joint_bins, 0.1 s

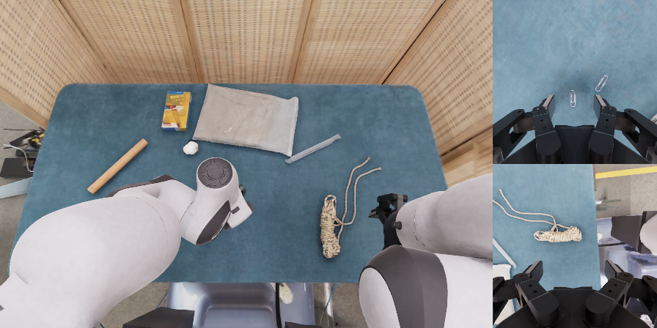R joints 1 -41 -1 -153 0 113 46, 332 -251 321, 1 1 -100, -100 1 -1, 85. L joints -23 17 0 -145 0 161 68, 420 73 33, -1 0 -100, -69 73 1, 53. Camera 258 -7 861, 35 4 -93, 11 -99 0

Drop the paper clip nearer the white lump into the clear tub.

128 128 128 128 128 128 128 255 128 129 128 128 128 130 128 71
